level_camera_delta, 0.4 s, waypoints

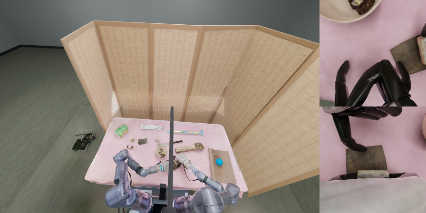R 179 1216 440, -48 85 -21, -41 -1 91, 49, tips -11 90 121, -24 131 139, -28 80 91, -40 81 72, -56 80 65. L 82 1217 402, -10 100 0, 99 10 7, 97, tips 38 69 132, 49 153 131, 42 81 77, 52 80 59, 66 80 48. Camera 1233, 1 72 70, 100 -2 0

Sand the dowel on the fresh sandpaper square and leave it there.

R481501485499499501480t500499501m500500500r500500500 L500500500500500500506t500500500i500500500m500500500
